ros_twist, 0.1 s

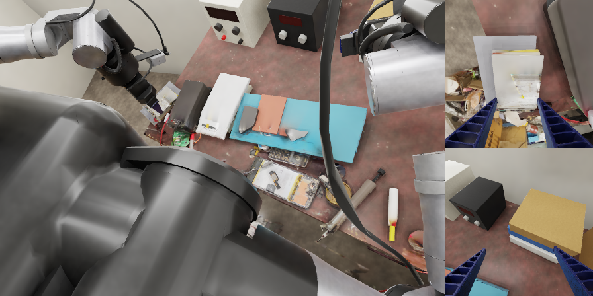R 448 -322 224, 79 21 -57, 27 -96 2, 103. L 315 249 43, 0 0 -100, -46 -89 0, 62. Camera 16 -334 705, 28 43 -86, 32 -88 -34

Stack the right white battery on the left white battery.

right_twist: {linear: {x: 0.000, y: 0.000, z: 0.000}, angular: {x: 0.00, y: 0.00, z: 0.00}}
right_gripper: {position: 0.103}
left_twist: {linear: {x: 0.004, y: -0.001, z: -0.016}, angular: {x: 0.00, y: 0.00, z: 0.00}}
left_gripper: {position: 0.049}
